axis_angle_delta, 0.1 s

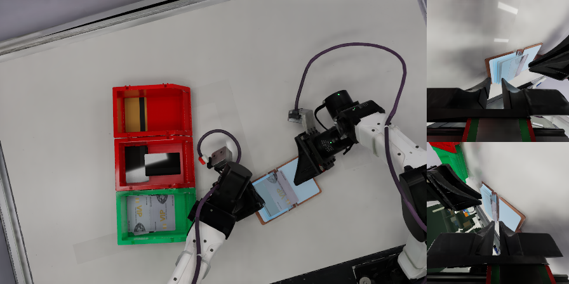R 273 -140 33, -21 79 -57, 12 -56 -82, 9. L 245 -23 29, 10 -45 -89, 20 -86 46, 28. Camera 294 66 1162, 10 -3 -99, -27 -96 0

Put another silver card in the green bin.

right position: -0.1 0.2 -0.1; rotation: 0.97 0.11 0.21 4.6; gripper: 0.9
left position: 0.4 -0.4 -1.1; rotation: -0.80 -0.60 -0.02 1.6; gripper: 2.9
